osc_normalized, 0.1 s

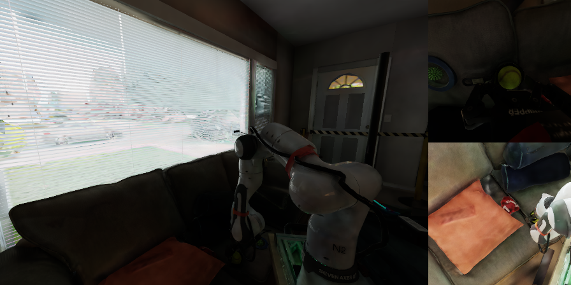R 257 -388 41, 6 -4 -100, 68 73 2, 83. Camera 245 458 833, 15 -97 -17, -99 -15 -1

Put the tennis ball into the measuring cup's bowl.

[0.006, -0.003, 0.116, 0.002, -0.004, 0.002, -0.88]
